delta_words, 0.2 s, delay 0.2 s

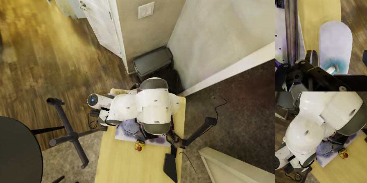R -239 1128 108, 5 100 1, -97 5 26, 87. Camera 1208, 0 98 19, 100 0 0

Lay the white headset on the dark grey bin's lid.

R left 5 down 45 away 1 tipnear 1 close 1
